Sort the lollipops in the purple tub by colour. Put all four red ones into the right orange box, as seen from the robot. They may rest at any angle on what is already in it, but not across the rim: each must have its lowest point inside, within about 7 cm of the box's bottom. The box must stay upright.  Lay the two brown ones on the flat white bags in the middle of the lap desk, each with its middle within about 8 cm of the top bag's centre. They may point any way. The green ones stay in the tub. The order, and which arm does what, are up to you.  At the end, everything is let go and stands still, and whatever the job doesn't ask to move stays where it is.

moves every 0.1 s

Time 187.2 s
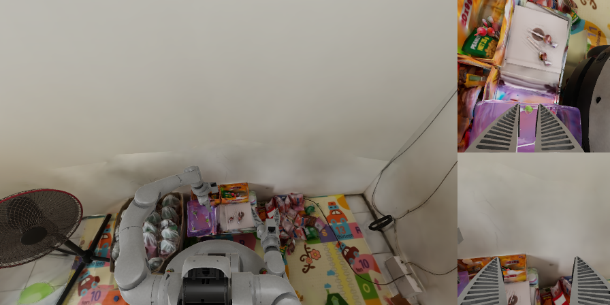C550 R548778384501536593600500499119e531754222 L471833409519598489526484405029e421701360

L480504473489503505500e508505501
L482506472490503505500e508507500
L488518471491501504500
L492525476494501503500
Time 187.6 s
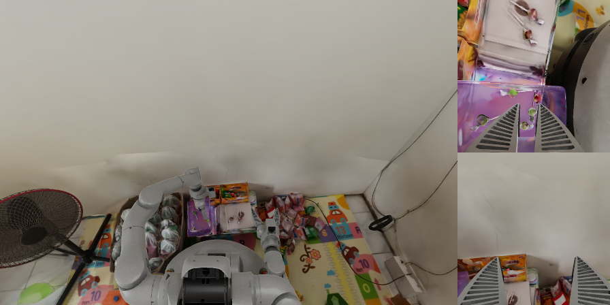C550 R548778384501536593600500499119e531754222 L464837399512596476524474407029e424704361

L496526478495501502500
L499517485497501501500
L501516491
L502517494
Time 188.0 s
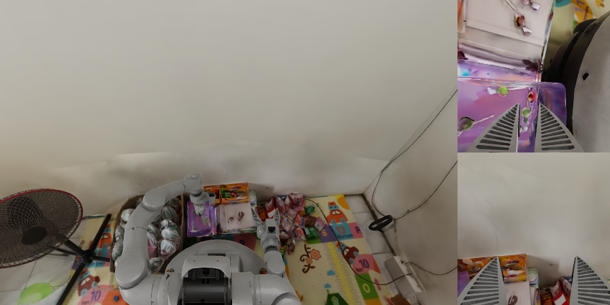C550 R548778384501536593600500499119e531754222 L464845393511596473524471407029e427709360

L502516494
L503513495
L503511496
L502509497
